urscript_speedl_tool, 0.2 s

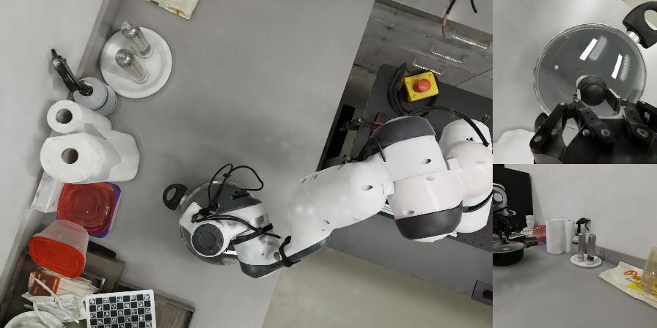R -69 1331 -112, 4 100 1, 20 0 -98, 44. Camera 1487, 0 100 4, 100 0 0

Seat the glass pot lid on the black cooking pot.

speedl(in_tool([0.001, 0.001, -0.003, 0.00, 0.00, 0.00]), a=5)
rq_move(243)
